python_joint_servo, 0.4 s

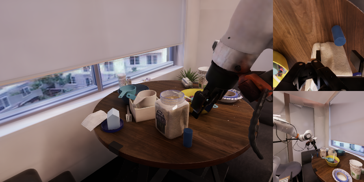R joints 1 -19 23 -136 -6 136 38, 487 191 132, 36 -4 -93, 15 99 1, 56. Camera 303 626 393, 68 -63 -38, -70 -71 -7
arm.servo_j([0.012, -0.337, 0.406, -2.370, -0.106, 2.370, 0.655])
arm.gripper.move(0.056)

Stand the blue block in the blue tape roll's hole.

arm.servo_j([-0.003, -0.294, 0.460, -2.351, -0.160, 2.380, 0.748])
